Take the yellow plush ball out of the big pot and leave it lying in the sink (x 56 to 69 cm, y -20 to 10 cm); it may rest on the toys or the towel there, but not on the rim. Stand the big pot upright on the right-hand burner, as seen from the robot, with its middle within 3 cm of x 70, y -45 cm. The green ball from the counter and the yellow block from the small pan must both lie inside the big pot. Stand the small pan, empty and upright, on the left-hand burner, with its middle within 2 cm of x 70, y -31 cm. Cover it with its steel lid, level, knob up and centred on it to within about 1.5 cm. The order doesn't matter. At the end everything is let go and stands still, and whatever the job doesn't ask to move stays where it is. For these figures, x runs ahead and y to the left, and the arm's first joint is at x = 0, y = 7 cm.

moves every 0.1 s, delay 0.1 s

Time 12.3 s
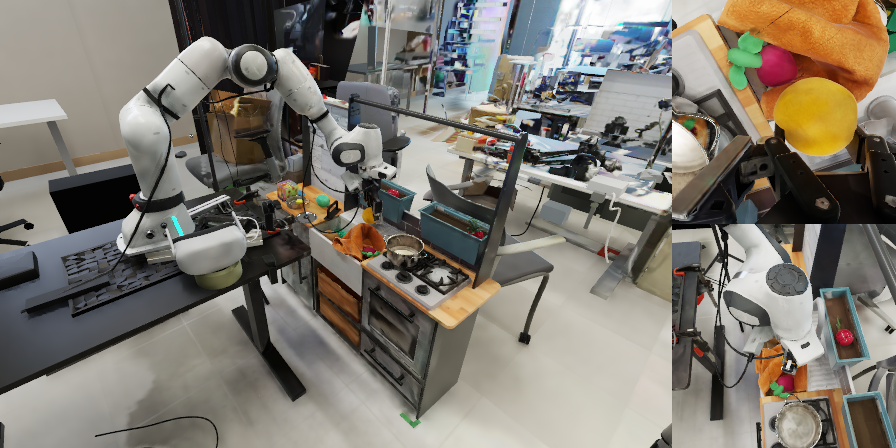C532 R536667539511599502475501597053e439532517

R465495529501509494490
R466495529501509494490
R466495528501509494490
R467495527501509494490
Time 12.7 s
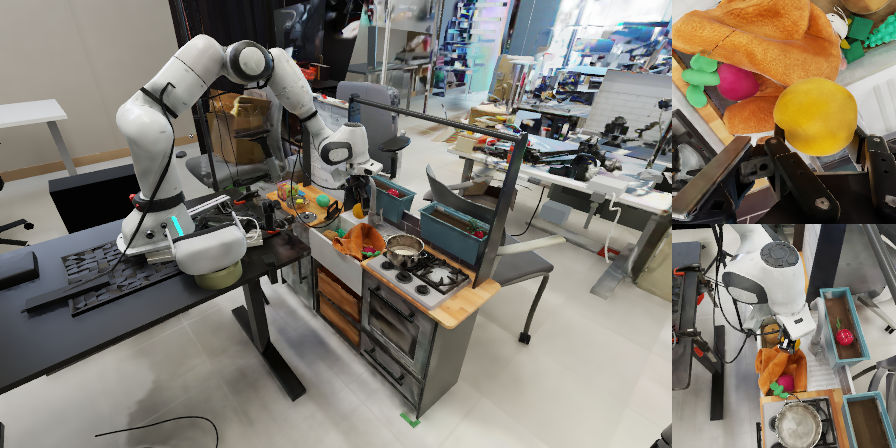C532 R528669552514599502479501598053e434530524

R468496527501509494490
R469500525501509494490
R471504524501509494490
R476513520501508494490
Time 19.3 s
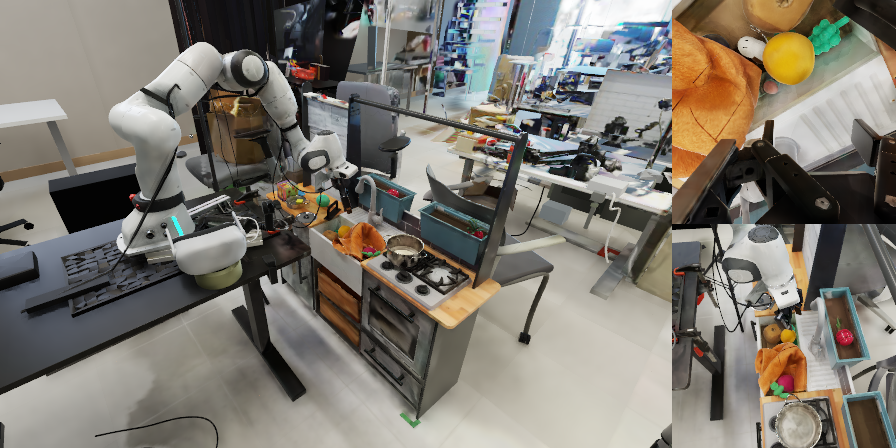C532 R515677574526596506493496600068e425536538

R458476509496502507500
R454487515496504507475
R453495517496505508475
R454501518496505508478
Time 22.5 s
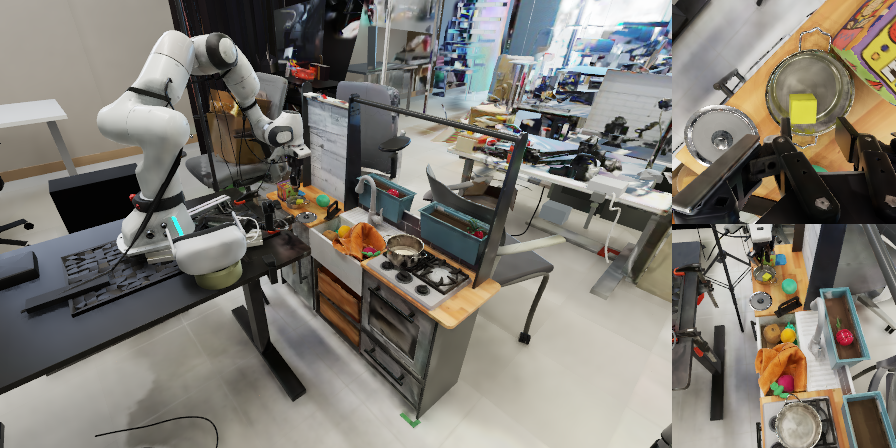C532 R456673613500600503508497600043e398527550

R502511501497502500500
R502508500
R502504500
hold
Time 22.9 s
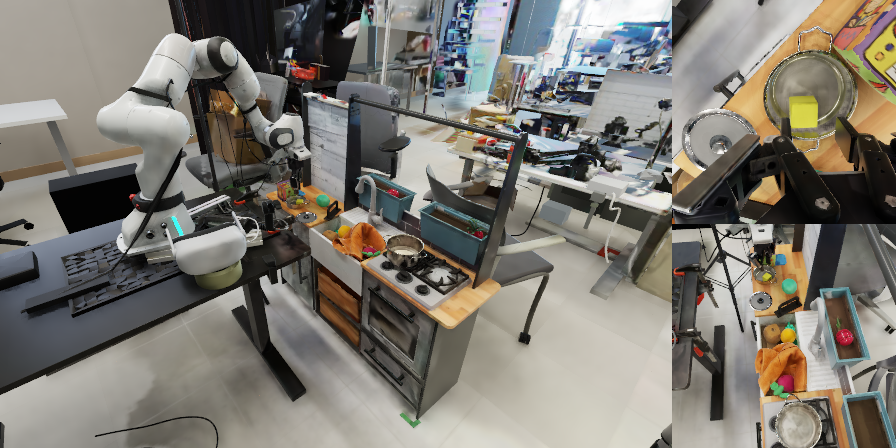C532 R456676613500600500509500600043e398530552

R501497500
R500497499
R499497498
R498498498
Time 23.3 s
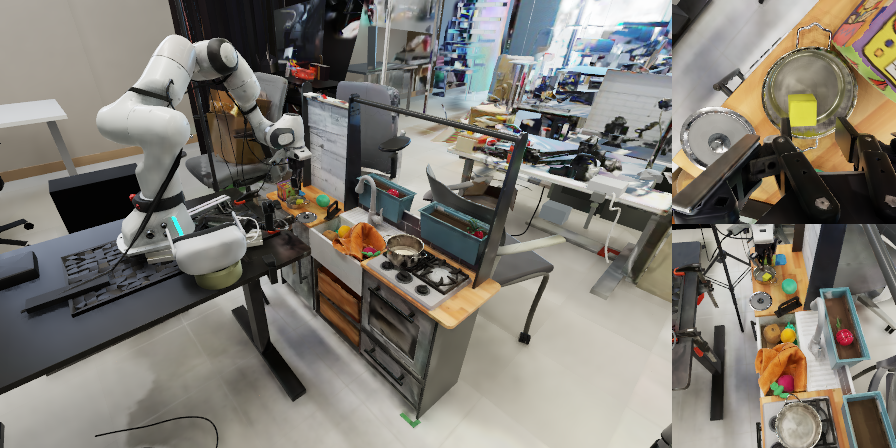C532 R456676614500600500510500600043e398531552

R498498498
R498498498
R498498498
R498498498
R498507499500498500500
R498515500500497500500
R499524501500496500500
R500530501500495500500
R503530503501495500500
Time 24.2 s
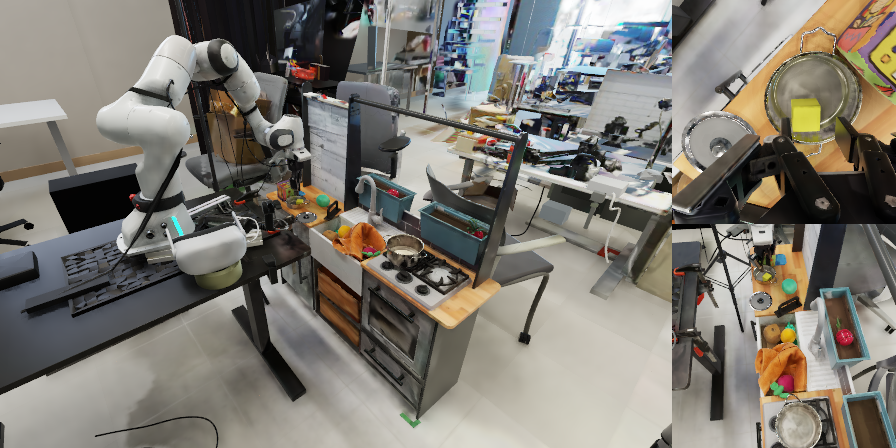C532 R455679613499600499509501600043e398532553

R506527506502496499500
R508524508502497499500
R508518509503497499500
R508516509503497499500
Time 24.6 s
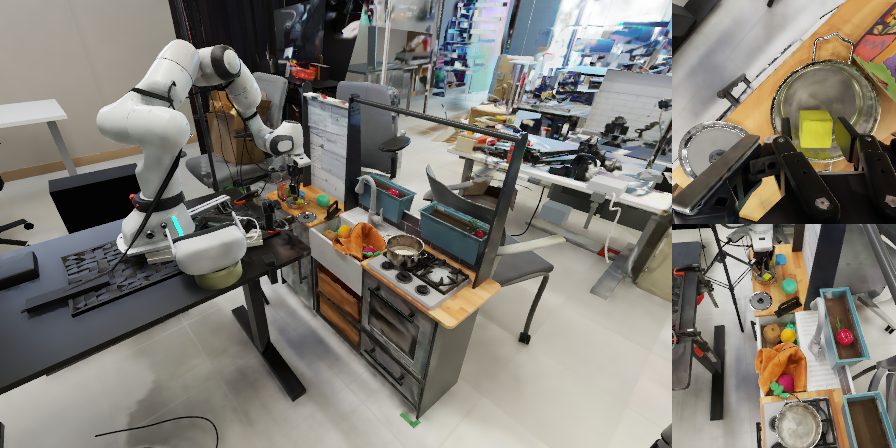C532 R454685612499600497507503600043e399536554

R507516508503497499500
R507515508503498499500
R507516508503498498500
R507517508503498498500
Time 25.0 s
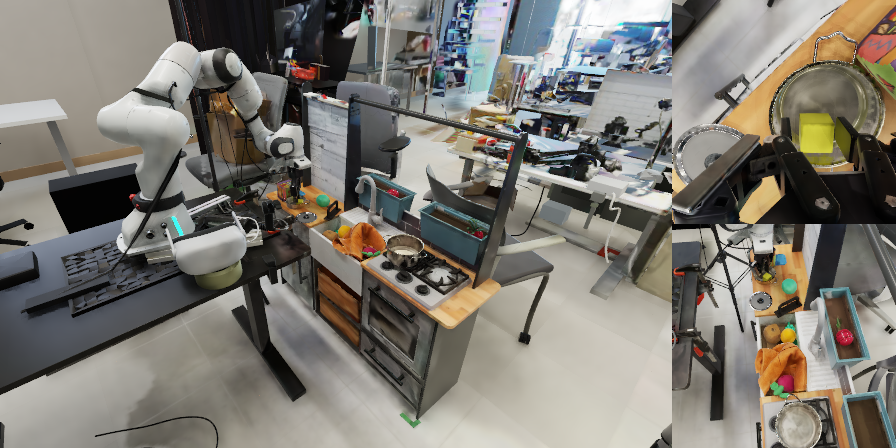C532 R454687612498600497506503600043e399538555

R506516507503498498500
R506514507503498499500
R506511508503498499500
R507509508503498499500
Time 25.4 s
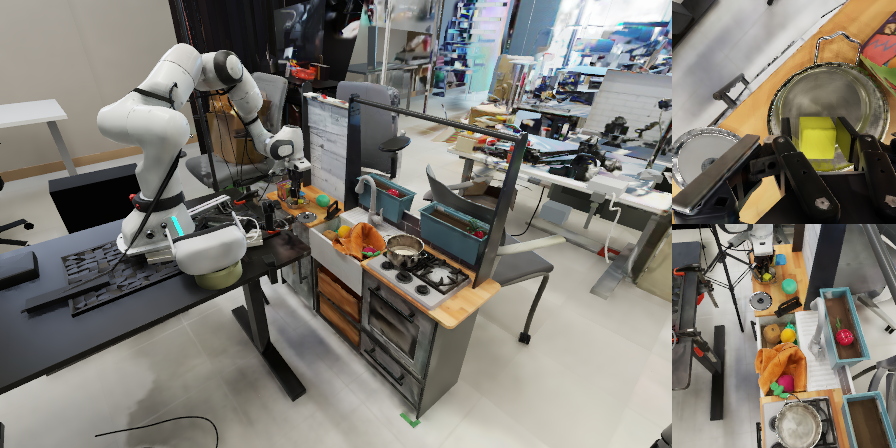C532 R454689612499600497506503600043e400540555

R507508507503498499500
R506508507503498499500
R505508506
R504506504
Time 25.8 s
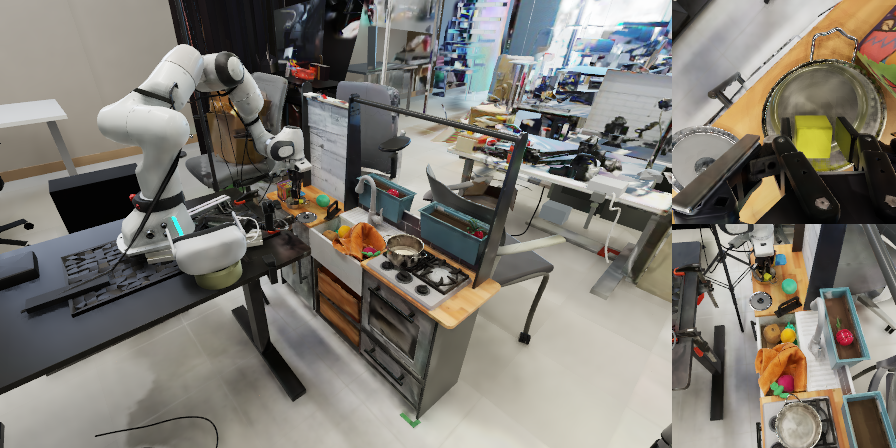C532 R455690613499600499505501600043e401541555

R502503503
hold
hold
R499498500
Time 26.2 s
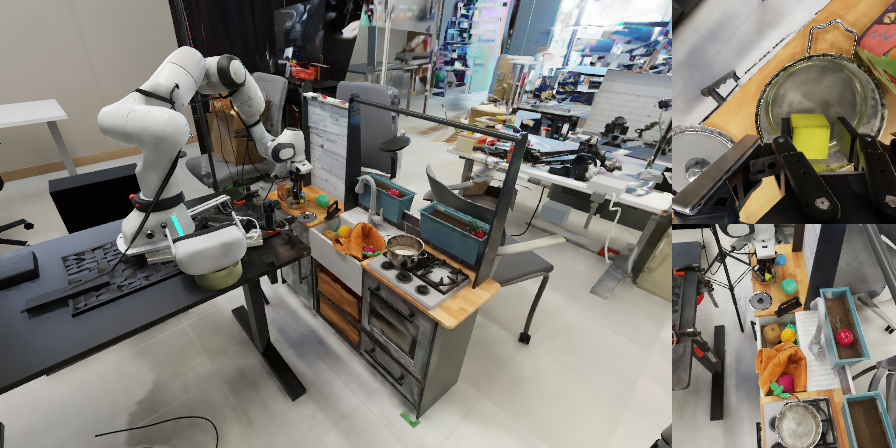C532 R456692614500600500504500600043e402542555

R499498499
R499499498
R499499498
R499499498
R499499498
R499499498
R499499498
R499499498500500500460
R499499498500500500460
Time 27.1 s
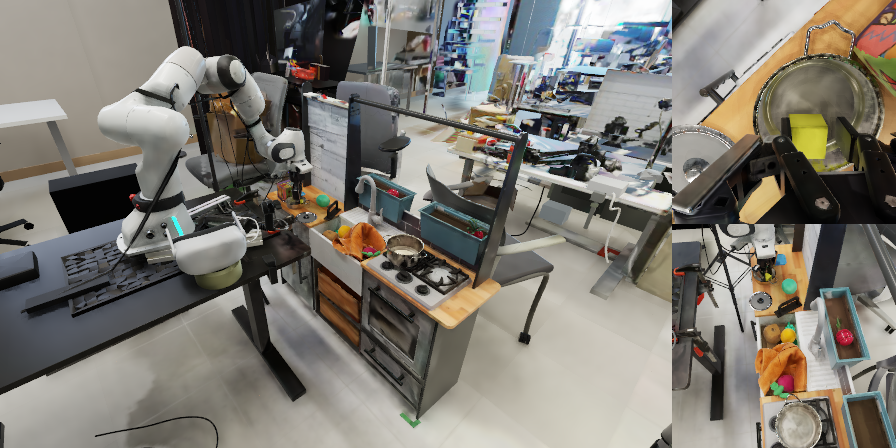C532 R456692614500600500504500600042e402542555

R499499498500500500460
R499499498499500500469
R499499498499500500470
R499499498499500500470
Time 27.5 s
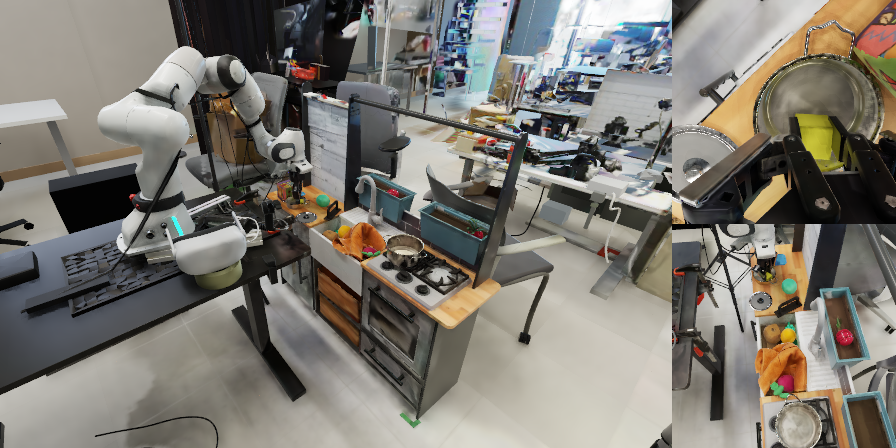C532 R456692614500600500504500600030e402542555

R499499498
R499499498
R499499498
R499499498
R499490498
R499481498
R500467499
R500456500
R503450495
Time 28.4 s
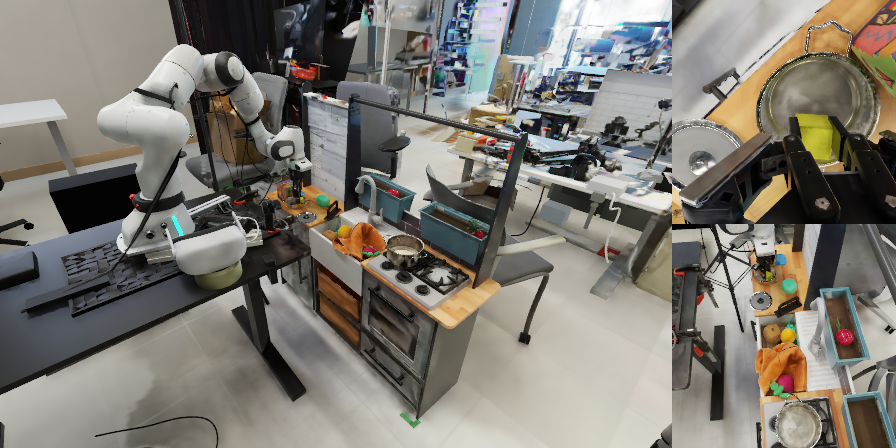C532 R456688614501600500504500600030e400539555

R506448490
R514456479
R521465471499499500490
R527478465
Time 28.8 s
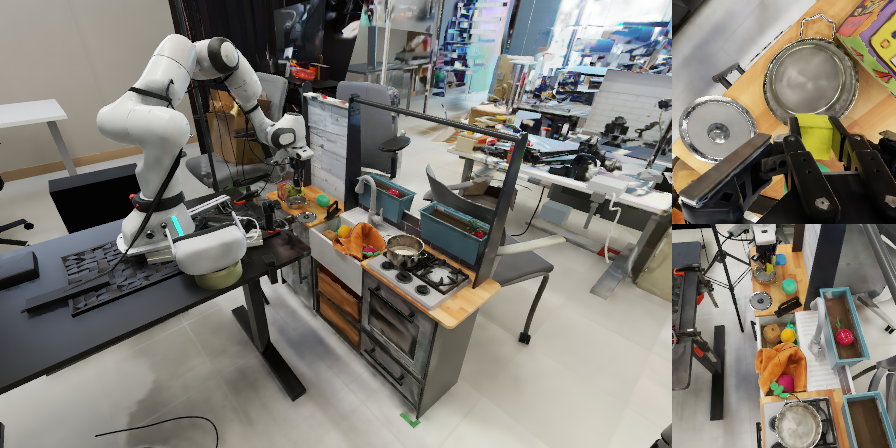C532 R459674612501600501505499600030e399530551

R530487462499497500490
R533492463500497500490
R535494465500497500490
R536494467501497499490
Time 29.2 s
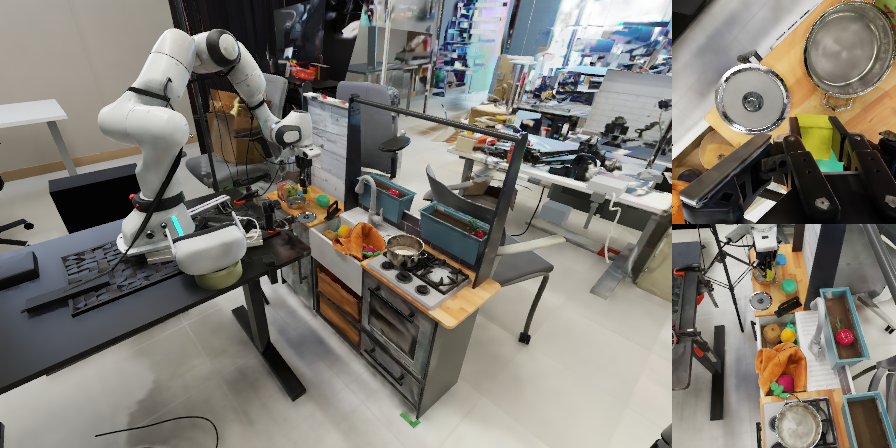C532 R467671600500600499505501600030e403525547

R537493469501497498490
R537493470501497498490
R536493470501496498490
R537493470501496498490
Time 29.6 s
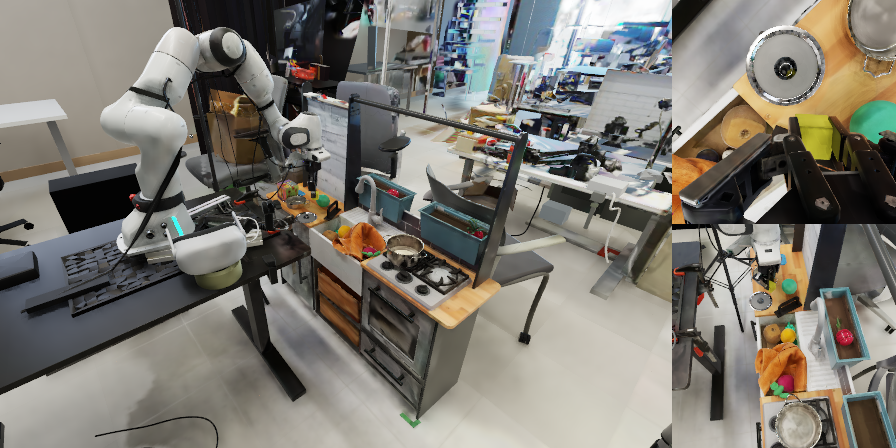C532 R477670590500600499503501600030e408524543

R538493470501497498490
R538493470501497498490
R538493470501497498490
R538494470501497497490
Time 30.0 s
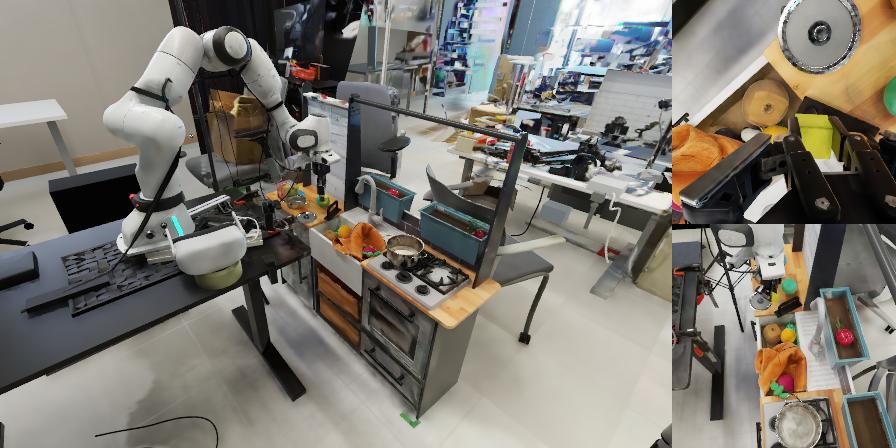C532 R487669579501600499502501600030e414523539

R539494470501497497490
R540494470501497497490
R540494470501496498490
R541494471501496498490
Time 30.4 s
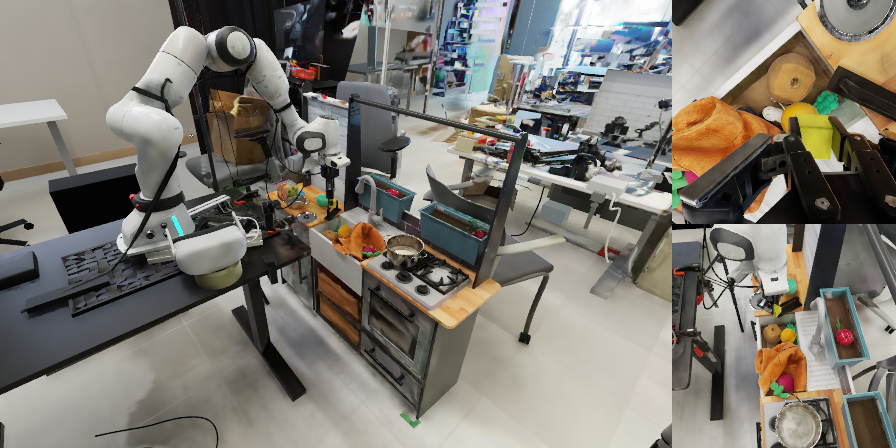C532 R497669569502600499500501600030e419523535

R543494472501497498490
R544494473501497498490
R544495474501497498490
R544496473501497498490
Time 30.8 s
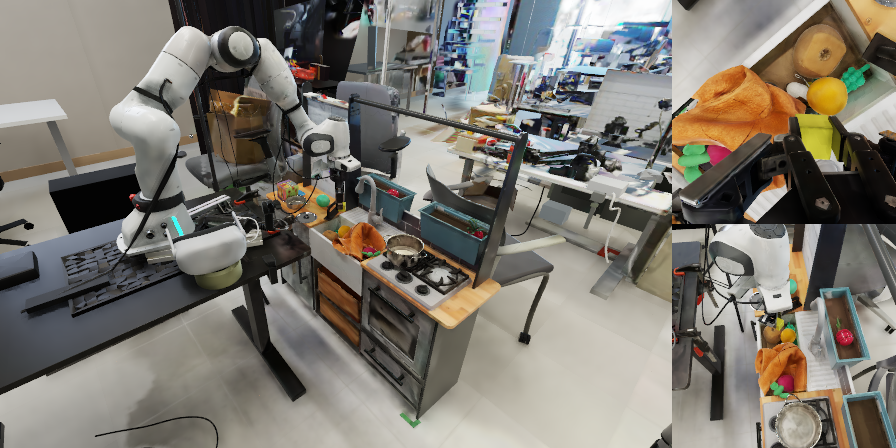C532 R506667558503600500499500600030e424523530

R543498473501496499490
R543499473500496499490
R544501473500496500490
R545502473500497500490
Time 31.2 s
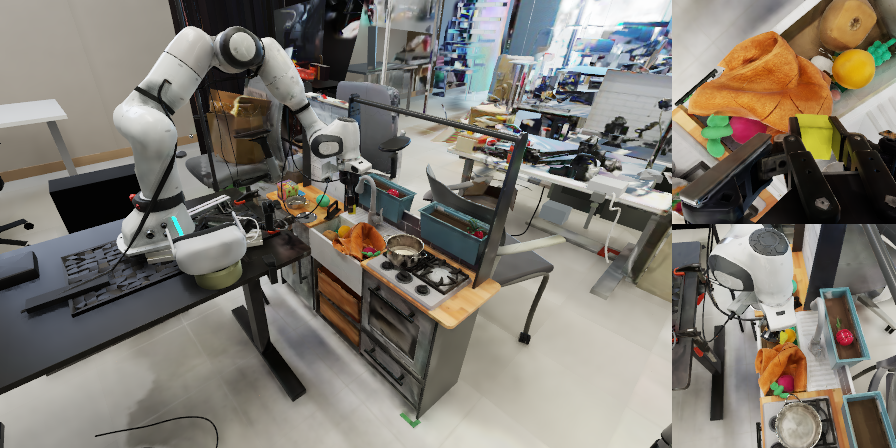C532 R516665547505600500497500600030e428523525

R545503473500497499490
R546504472500497499490
R546505472500497499490
R546505472500497500490
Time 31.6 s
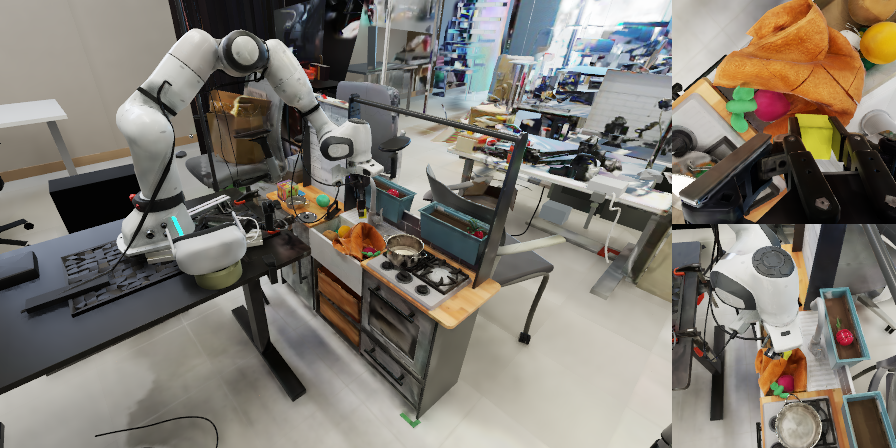C532 R526664537506600500496500600030e433525520

R547504472500496500490
R547504471500496499490
R547504471500496499490
R547504471500497499490
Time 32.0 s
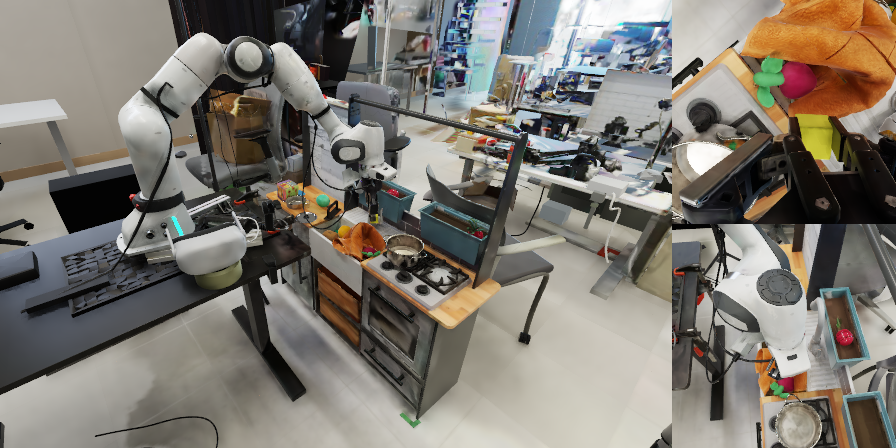C532 R536663527506600500494500600030e438529515

R547505471500497499490
R547505471500497499490
R547505470500497500490
R547505470500497500490
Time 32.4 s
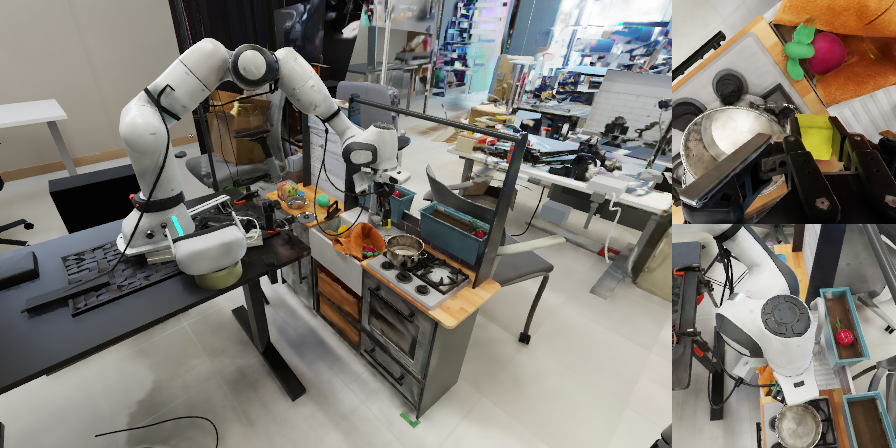C532 R546662517507600500493500600030e443533510

R545505472500497499490
R538506479500497499490
R534506483500497499490
R530506486500497499490
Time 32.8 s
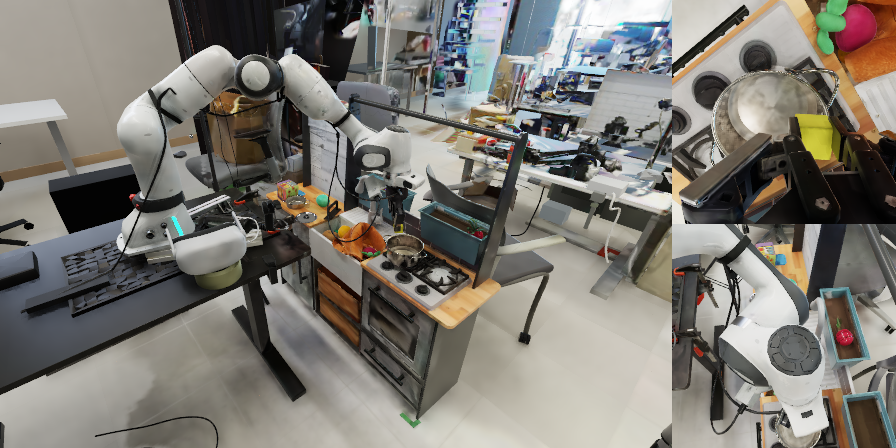C532 R555662508507600501492500600030e447539505

R528506488
R525505489
R523505490
R519505493
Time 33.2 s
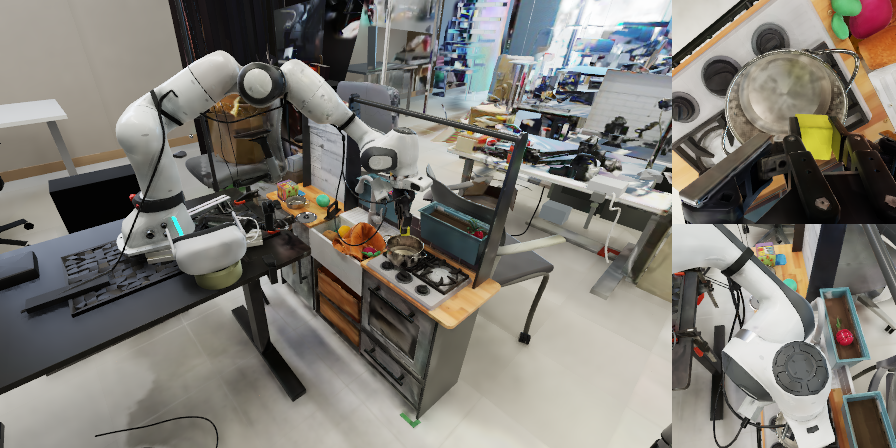C532 R560662505508600501491500600030e449543502

R518505494
R517505494
R517505493
R517505491
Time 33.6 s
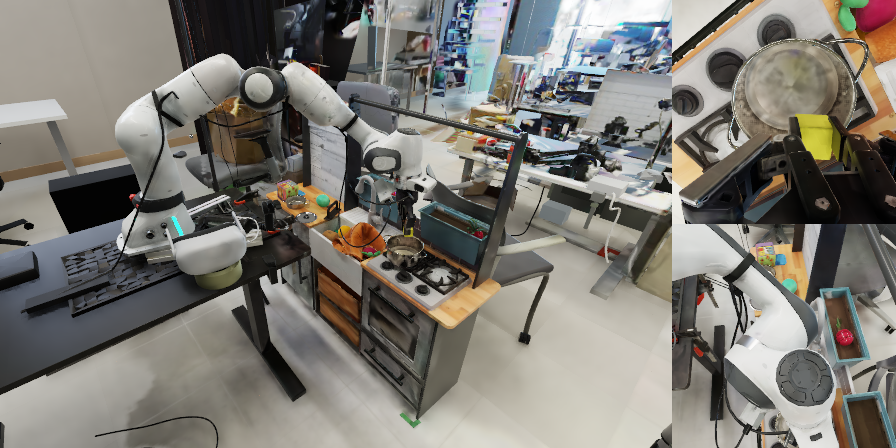C532 R562662503508600501491500600030e450545501

R516505492
R514505494
R512505496
R511505498
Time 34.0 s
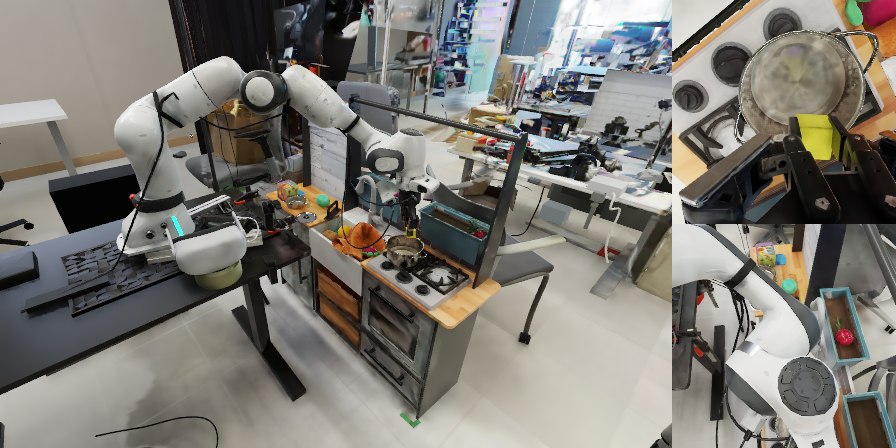C532 R564662502508600501491500600030e450547500

R510505498
R510503499
R511499500
R510495502
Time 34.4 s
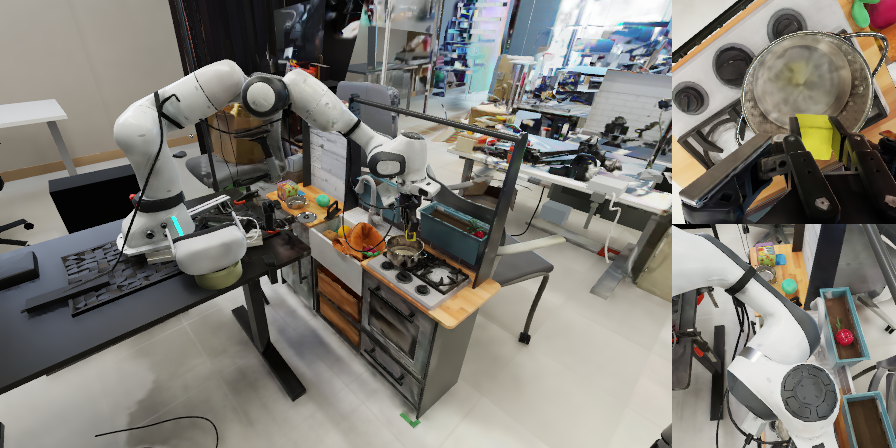C532 R565664500507600501490500599030e451550499

R507493503
R503494503
R500497502
hold
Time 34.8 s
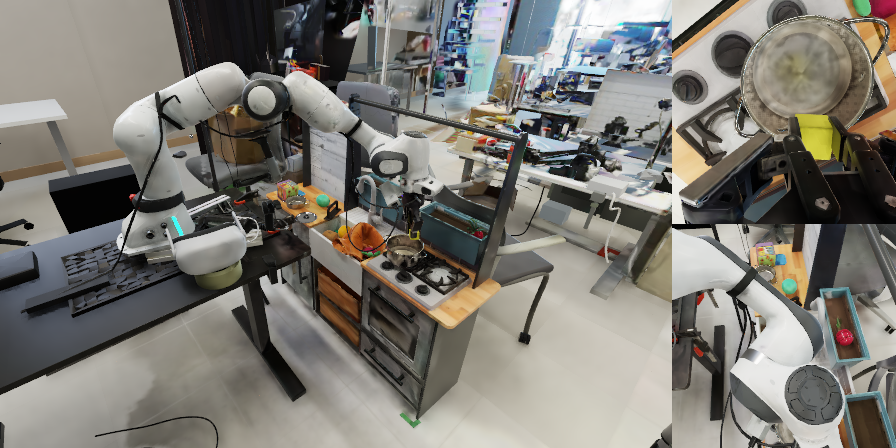C532 R567663501508600501489500599030e452551498

R497500500
R497500499
R497500499
R497500499
R497500499
R497500499
R498500500
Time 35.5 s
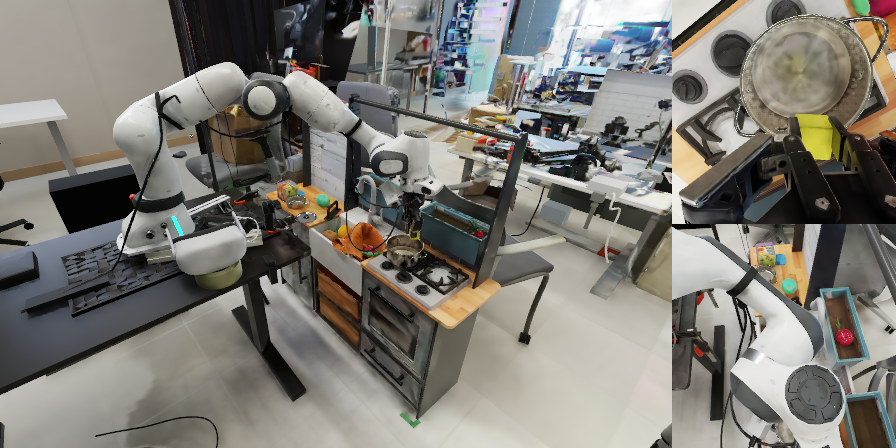C532 R567663501508600501489500599030e452551498

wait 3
R500507500
R501516500
R501526500
R503533501
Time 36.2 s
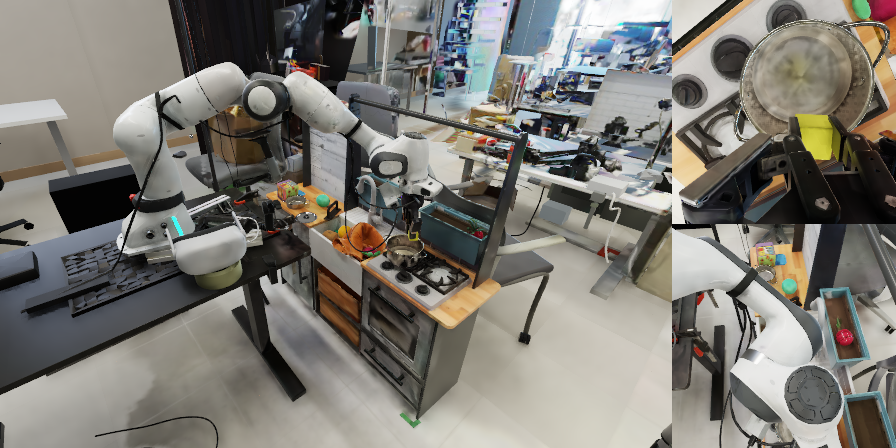C532 R566665501507600501489500599030e452552498

R506534501
R510526501
R513522501501499497490
R514518501501499496490
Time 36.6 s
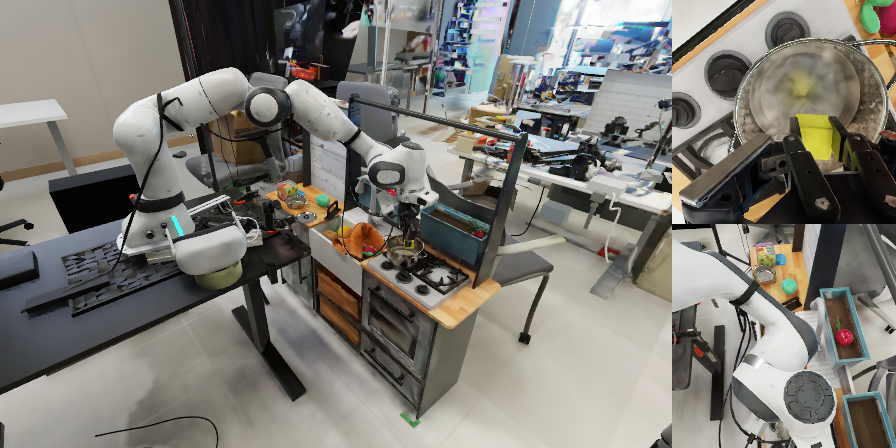C532 R563673501505600500489501599030e452556498

R514516501501499496490
R513516501501500496490
R513512500501500497490
R513512500502500497490
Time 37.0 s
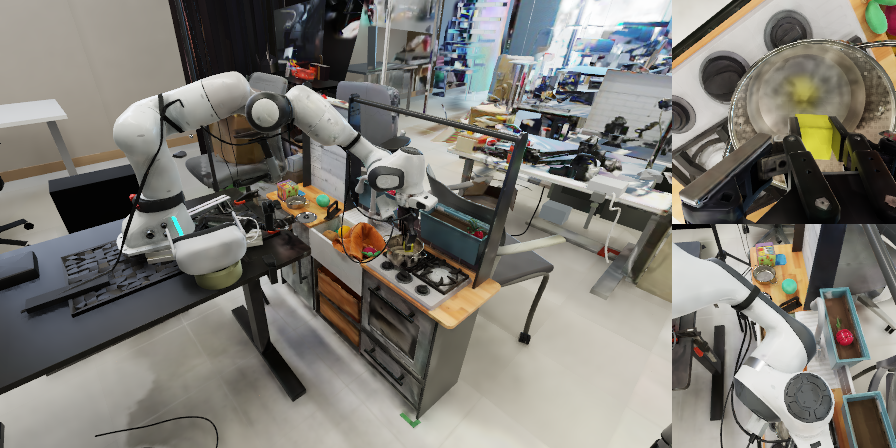C532 R564676501505600500489501599030e452559498

R513512500502500497490
R512513500502500497490
R511513500501500497490
R511511501501500497490
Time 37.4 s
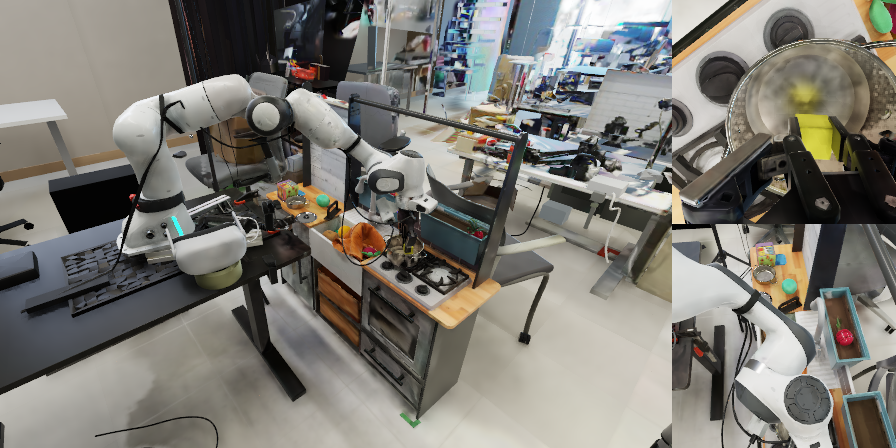C532 R564679501505600500489501599030e453562498

R512508501501500497490
R512506501501500496490
R512505500501500496490
R512505500501500497490
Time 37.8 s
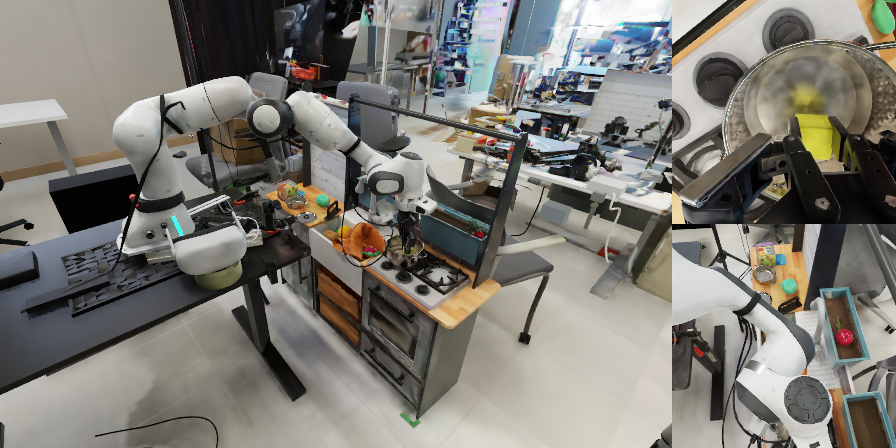C532 R564680501506600500489501599030e453563498

R511505500501500497490
R510504500
R508503500
R505501501
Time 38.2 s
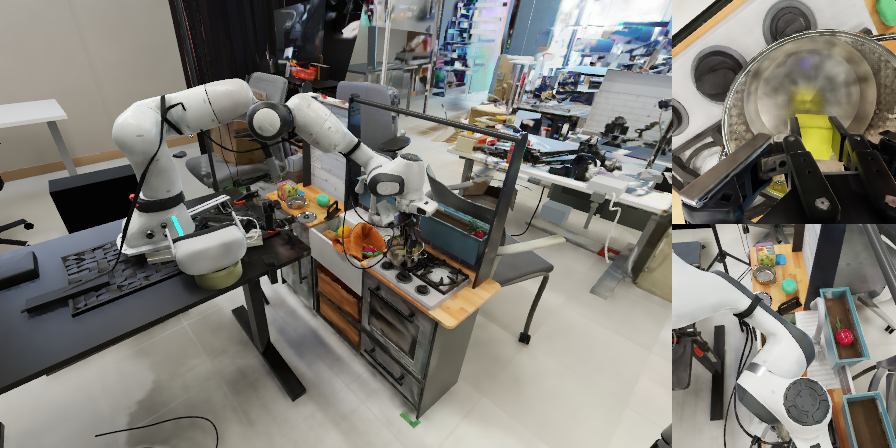C532 R566681501507600500489501599030e453565497

R503499501
R501498502
R500498501
hold
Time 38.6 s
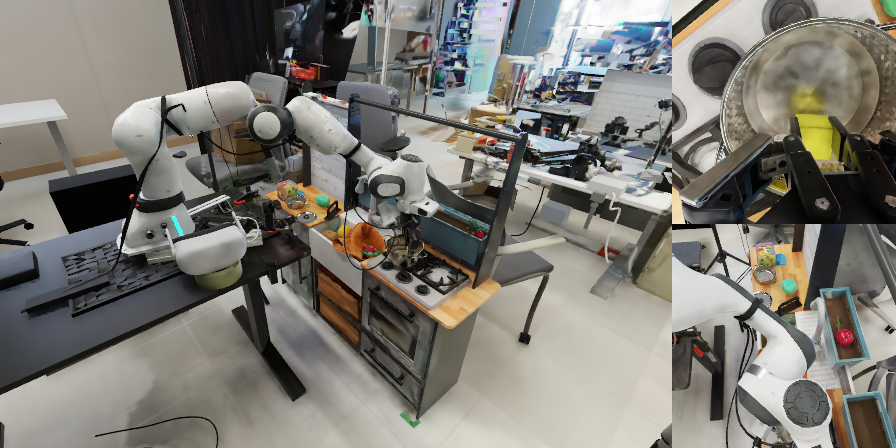C532 R567681501509600501489500599030e453567496

R498500500
R498500500
R498500500
R498500500
R498500500
R498500500
R498500500
R498500500500500501514
R498500500500500501510
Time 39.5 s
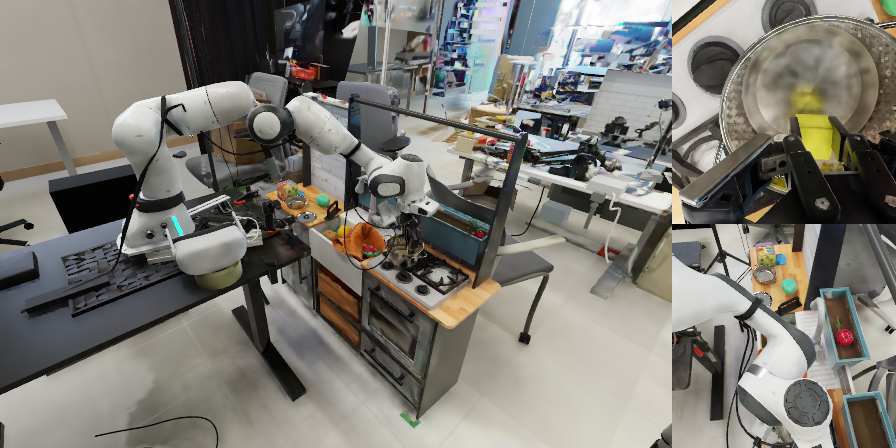C532 R567681501509600501489500599030e453567497

R498500500500500501510
R498500500
R498500500
hold
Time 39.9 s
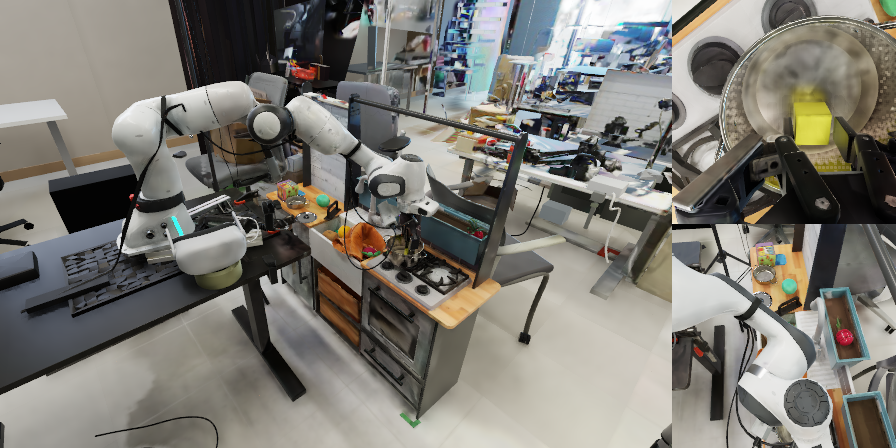C532 R567681501509600501489500599040e453567497

hold
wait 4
R500490500
R500481500
R500467500
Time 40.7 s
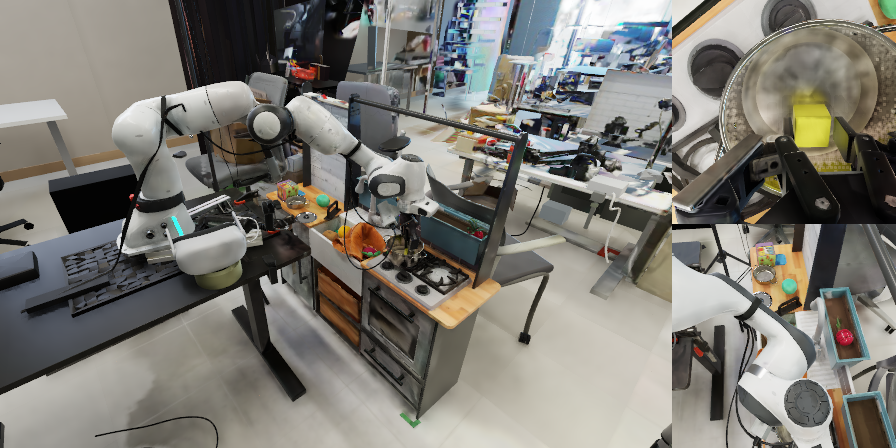C532 R567681501508600501489500599040e453566497

R497455500
R487453507
R477456514500499501500
R465470523500498501540
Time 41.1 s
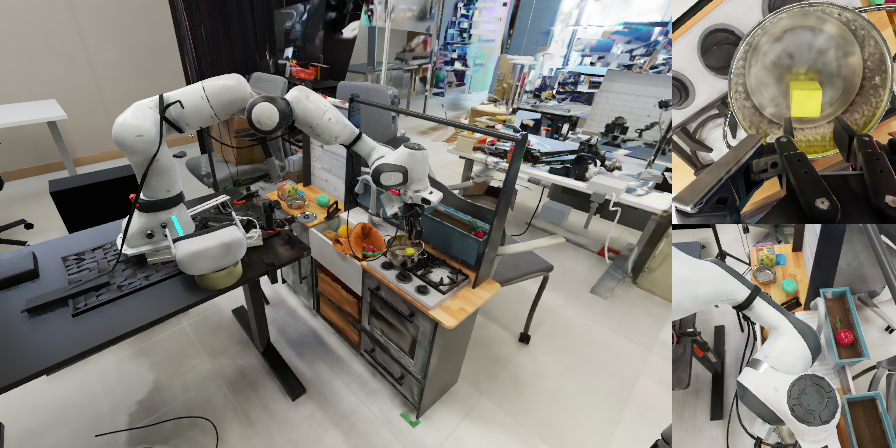C532 R569671502510600501489500599040e452559498

R457483529499498501540
R454493531499498500540
R453498531500498499534
R453498530500499498526
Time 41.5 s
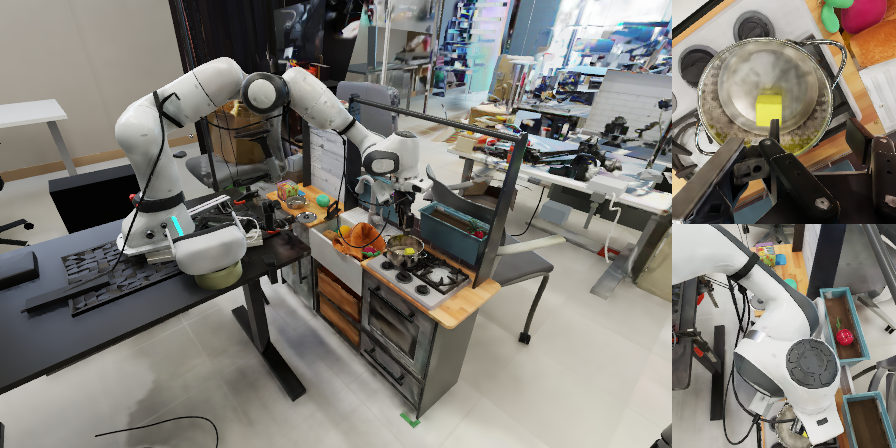C532 R560666512508600501487500599064e449547503

R454497529500499498517
R455495529501499498509
R456494530
R457493529
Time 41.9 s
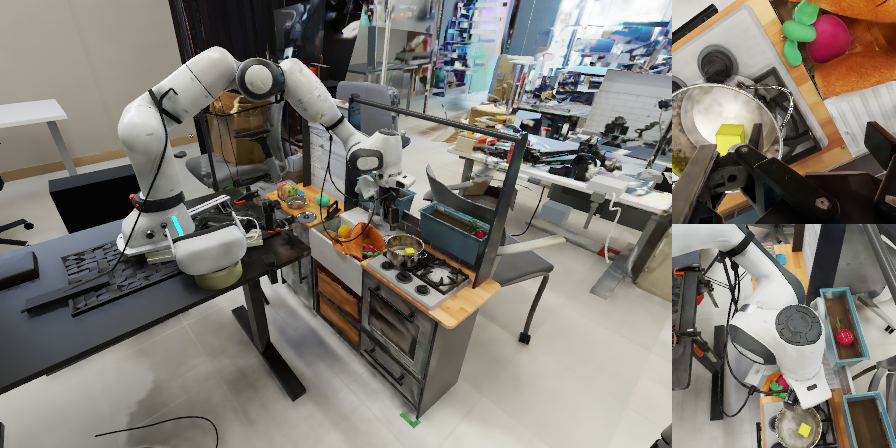C532 R549668523509600501484500599086e445539510

R457493529501500498500
R458493529501499497500
R458494529501499497500
R459494529501500497500
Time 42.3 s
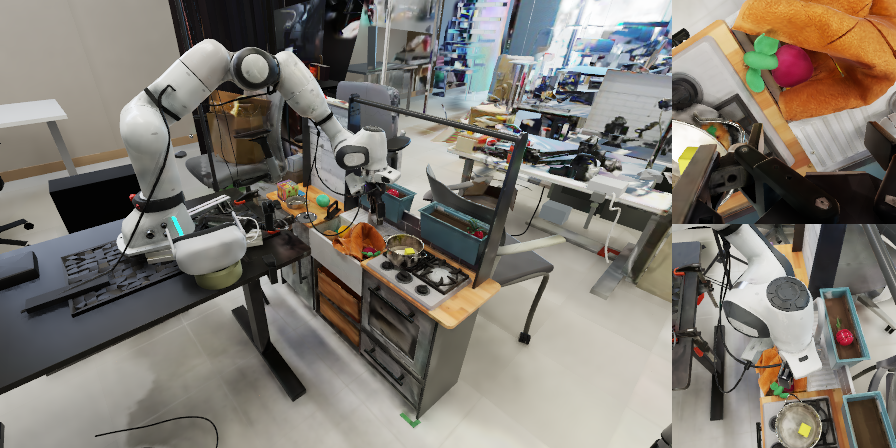C532 R538668533509600501482500598086e440533515

R459494528501500497500
R460494528501500497500
R461493528501500497500
R462493528502500497500
